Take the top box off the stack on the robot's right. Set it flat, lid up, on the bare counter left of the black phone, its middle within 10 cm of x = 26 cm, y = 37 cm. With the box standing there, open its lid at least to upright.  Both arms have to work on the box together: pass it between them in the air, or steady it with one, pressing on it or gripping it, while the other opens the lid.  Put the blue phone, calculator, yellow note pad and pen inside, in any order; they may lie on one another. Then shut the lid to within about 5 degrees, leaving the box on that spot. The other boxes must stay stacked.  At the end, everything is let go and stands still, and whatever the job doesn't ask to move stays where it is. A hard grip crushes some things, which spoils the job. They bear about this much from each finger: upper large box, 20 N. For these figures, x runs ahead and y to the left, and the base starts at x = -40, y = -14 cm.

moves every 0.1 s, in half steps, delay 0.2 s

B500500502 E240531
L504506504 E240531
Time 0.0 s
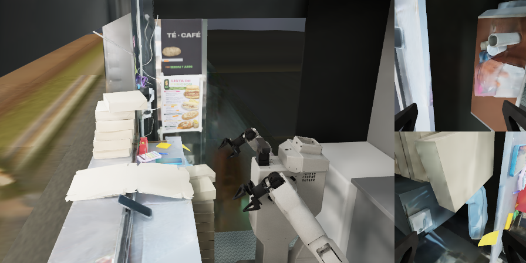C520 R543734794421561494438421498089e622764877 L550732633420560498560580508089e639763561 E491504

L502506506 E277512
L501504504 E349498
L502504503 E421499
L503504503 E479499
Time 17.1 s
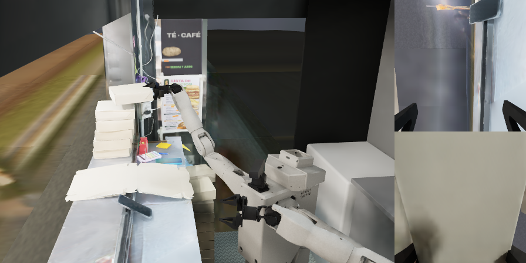C520 R415635820406501465499400500062e509719789 L523706580402499518499600499089e663735512 E448509

R517486504
R517486504
R511488502
R507490502
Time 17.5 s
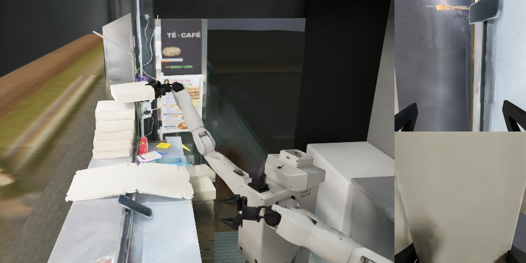C520 R417633821406501465499400500062e510718789 L523706580402499518499600499089e663735512 E448509

R506494500
R504496500
R503496501
R503496501
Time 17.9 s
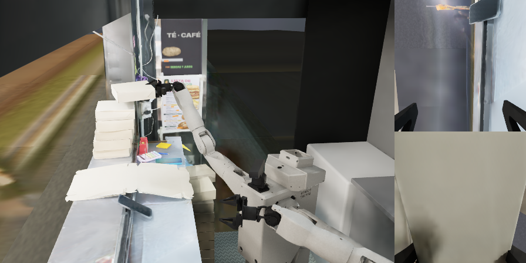C520 R418632822406500465500400500062e510717789 L523706580402499518499600499089e663735512 E448509

R504496499
R502496499
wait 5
R500498496e500502500
R499492485501498502500e499500498
R496480472502498506500e497498499
R493470453505496507500e497496497
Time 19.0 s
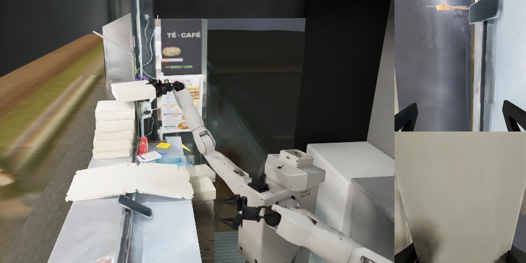C520 R418631821407499464501400500062e510717789 L523706580402499518499600499089e663735512 E448509

R493462434507494508500e496494495
R488458417509494507500e493494494
R488452400512494508500e493492492
R486452383512492510500e493492492
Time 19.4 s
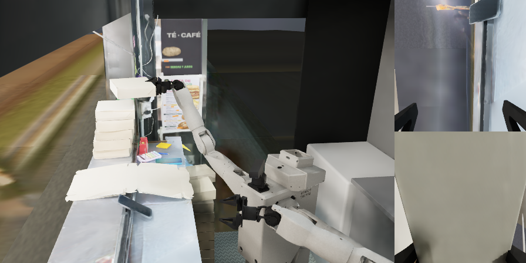C520 R418623810408494461508400497062e509716788 L523706580402499518499600499089e663735512 E448509

R487452368513488512500e490492491
R485458352513486512500e489490489
R483466335514486510500e487490488
R486474320514484510500e486490486
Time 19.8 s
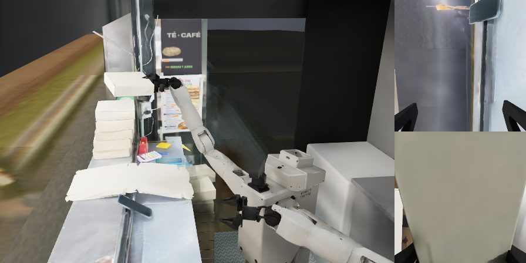C520 R416612785413488453519402491062e508714786 L523706580402499518499600499089e663735512 E448509

R488484308514480510500e486490486
R493496298514476510500e486490484
R494512291514476508500e483492483
R498530283513474506500e480494482
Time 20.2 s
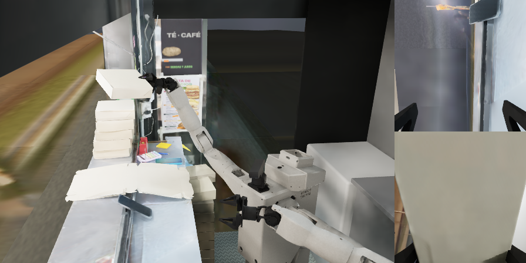C520 R416607748422485440529405486062e505713783 L523706580402499518499600499089e663735512 E448509

R503548279514472503500e480494482
R512564280513472501500e480494480
R521578281511470500500e480496480
R529592286509468497500e478498481
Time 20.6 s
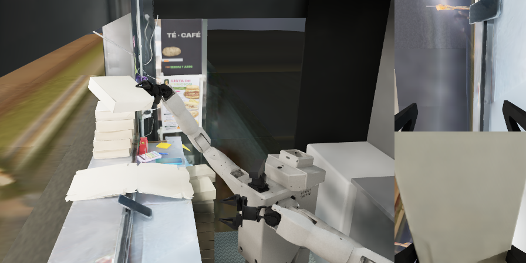C520 R418613705436487424537408485062e501711780 L523706580402499518499600499089e663735512 E448509

R537604296509470495500e477498479
R543616307508470493500e477500479
R555624317507468489500e477500479
R561630332506470487500e476502477
